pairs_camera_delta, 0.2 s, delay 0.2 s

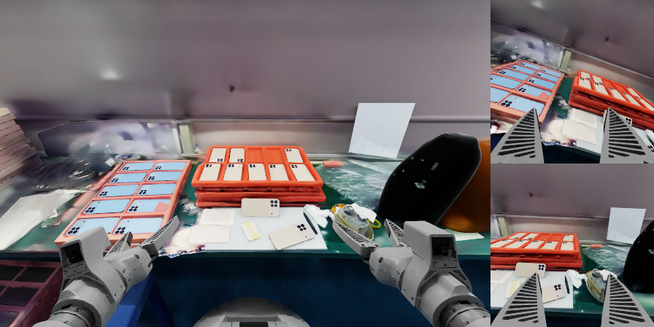R 293 154 500, 1 -22 98, 100 -2 -2, 119. L -238 167 507, -1 -21 98, 95 -32 -6, 119. Base. Camera 676, 0 -84 -54

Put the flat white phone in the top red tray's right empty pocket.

R: position x=+0 y=+0 z=+0 rotation rx=+0.1 ry=+0.0 rz=+0.0 grip=-1 | L: position x=+0 y=+0 z=+0 grip=-1 | base forward=+18 left=+7 turn_left=+0.0
